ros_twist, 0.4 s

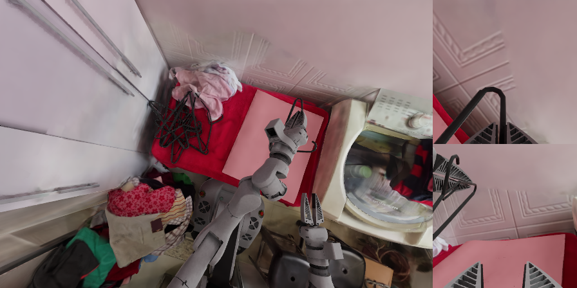R 528 -219 167, 95 27 -14, 23 -94 -25, 39. L 823 -61 262, 87 -28 -40, 21 -52 82, 7. Camera 532 185 876, 13 5 -99, 30 -95 -1

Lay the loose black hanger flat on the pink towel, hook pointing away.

right_twist: {linear: {x: 0.000, y: 0.000, z: 0.000}, angular: {x: 0.00, y: 0.00, z: 0.00}}
right_gripper: {position: 0.040}
left_twist: {linear: {x: 0.010, y: -0.100, z: 0.009}, angular: {x: -0.36, y: 0.06, z: 0.23}}
left_gripper: {position: 0.000}
